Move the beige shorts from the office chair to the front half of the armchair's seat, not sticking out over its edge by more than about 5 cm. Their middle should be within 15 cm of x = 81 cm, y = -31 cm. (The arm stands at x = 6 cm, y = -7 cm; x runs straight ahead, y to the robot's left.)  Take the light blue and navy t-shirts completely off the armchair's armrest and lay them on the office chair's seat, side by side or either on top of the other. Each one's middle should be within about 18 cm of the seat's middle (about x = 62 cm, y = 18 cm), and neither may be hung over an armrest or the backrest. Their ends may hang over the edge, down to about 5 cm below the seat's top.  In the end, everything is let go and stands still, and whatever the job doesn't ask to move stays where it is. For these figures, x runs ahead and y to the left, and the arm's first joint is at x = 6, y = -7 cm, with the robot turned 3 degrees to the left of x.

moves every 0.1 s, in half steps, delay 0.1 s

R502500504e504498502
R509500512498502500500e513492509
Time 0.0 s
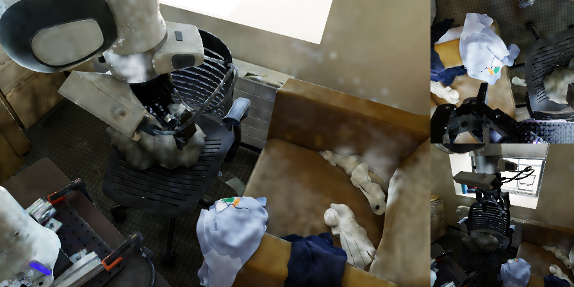C551 R479619349507600507420502560088e370537289

R519502527498504500500e529482518
R530504542496506498500e546472532
R539506558496508498500e558466541
R542510572496510498500e567466552
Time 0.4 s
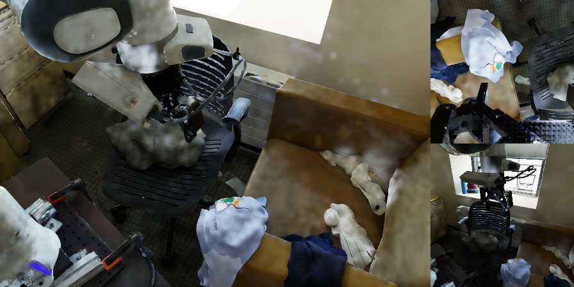C551 R483620355508600504422504562088e376533294

R545518588496510498500e578466566
R546528602494510498500e584470578
R542536618494510498500e589476589
R537548634496510498500e590486601
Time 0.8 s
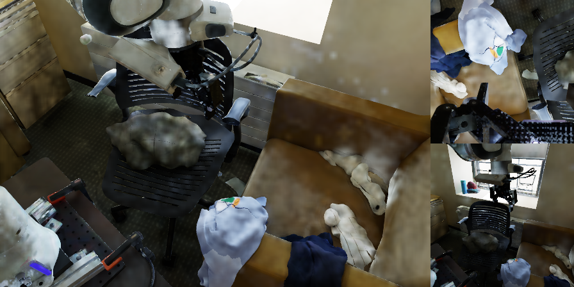C551 R492625374510600500427507568088e391527308

R526562645498510496500e584496610
R512578654498508496500e580510618
R497592660500508498500e575522624
R481606665502510500500e569538628
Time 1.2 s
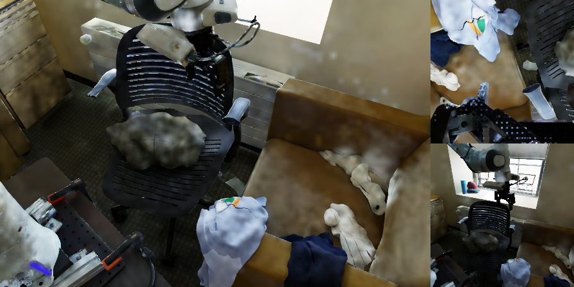C551 R496639405512599497432510572088e409527331

R465620660502508502500e559550631
R446630655500508502500e545562632
R434636644502510504500e535572622
R423640626504508504500e526580613
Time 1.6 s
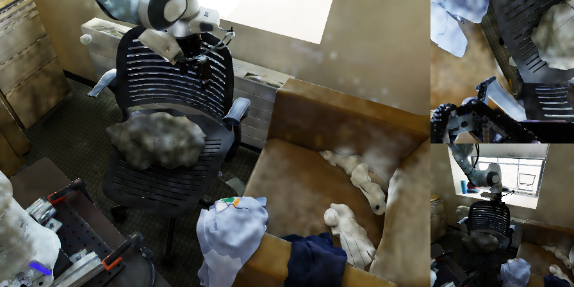C551 R486666439511599497436509576088e420539358

R408640613504508506500e513584601
R399638598502510506500e505586592
R404632579502510506500e498588582
R407622563502508506500e494582568
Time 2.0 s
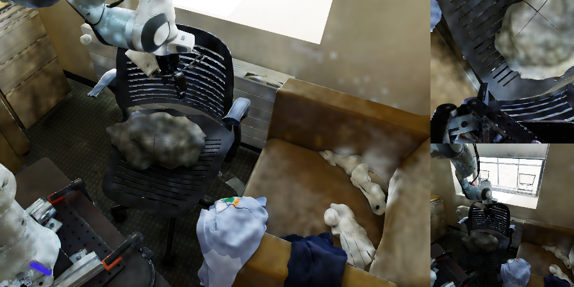C551 R465696461506600499441505581088e423556379

R412608547502508508500e489574555
R422590536502508506500e490566543
R439572523502508504500e490552531
R455552514500506504500e493538520
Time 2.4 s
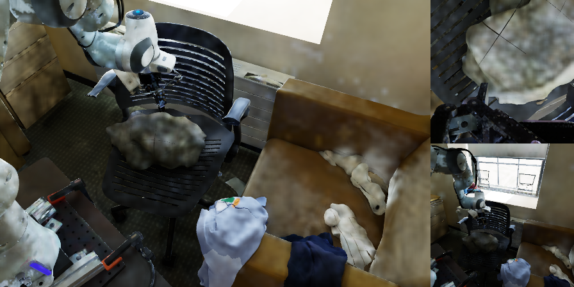C551 R447718470502600500446501584088e421571390

R476528509e497522512
R492508506e500508504
hold
hold
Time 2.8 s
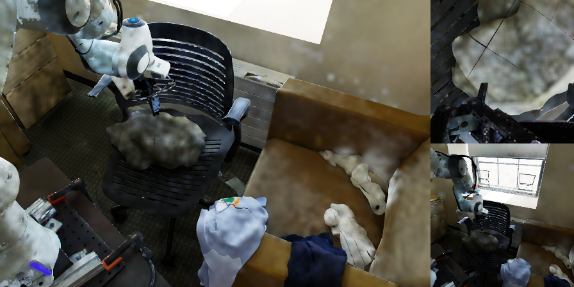C551 R442724471500600500447500585088e420576393

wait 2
R515522509500500500481
R529546520500500500481
R535558526500498500484
R534558528500498500475
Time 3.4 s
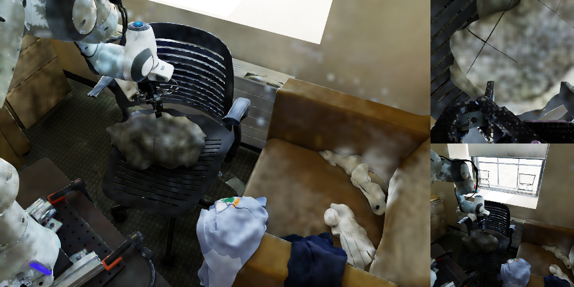C551 R447732474500600500447500585069e422584395

R530550528500498500482
R529550526500500500485
R523554519500500500489
R515552515500498500494
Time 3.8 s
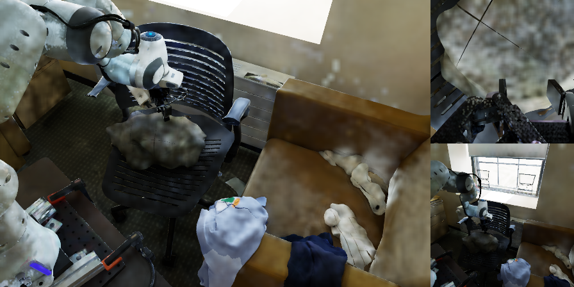C551 R452741478500600500447500585050e425595397

R507534512500498500495
R504528506
R502526502
R500532502
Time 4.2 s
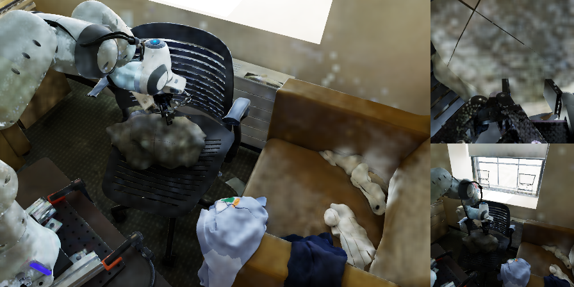C551 R454748479500600500447501585044e425604397

R500522504
R502512504
R500510502
R500518500
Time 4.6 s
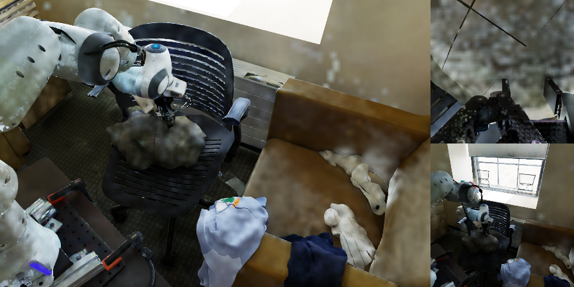C551 R454752480500600500447500585044e425608397

R500518502
R500518502
R500518500
R500514498
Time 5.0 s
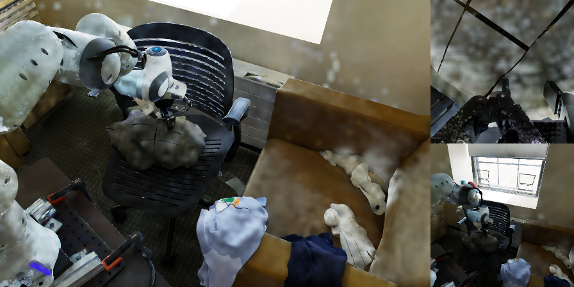C551 R454755480500600500447500585044e425611397

R500510498500500500460
R500508498500500500460
R500508496500500500460
R496508496500500500469
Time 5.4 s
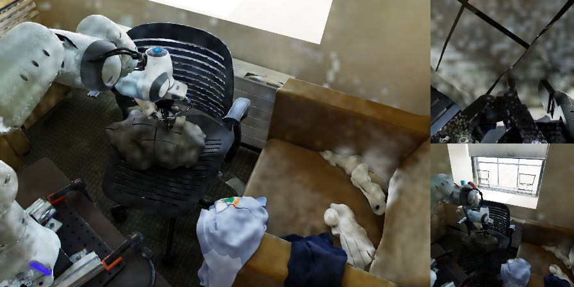C551 R454755480500600500447500585026e425612397

R496508496500498500479
R496508496500498500488
R498506496500500500491
R498506496500500500491
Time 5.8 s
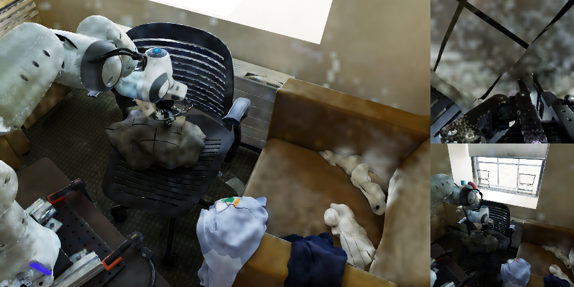C551 R454756480501600500446500584010e425612397

R498504496500500500491
R498504496
R498504496
R498504496
R498504496
R498504496
R498504496
R498504496
R498504496
R498504496
R498504496
R498504496
R498504496
R498504496
R498504496
R498504496
R498504496
R498504496
R503482482
R506460468
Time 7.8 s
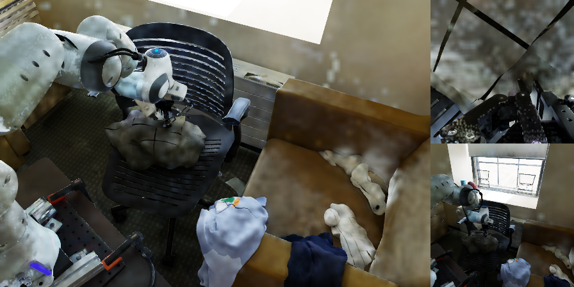C551 R454756480501600501447500584010e426611397

R508442458
R508438464
R504426456
R501408448
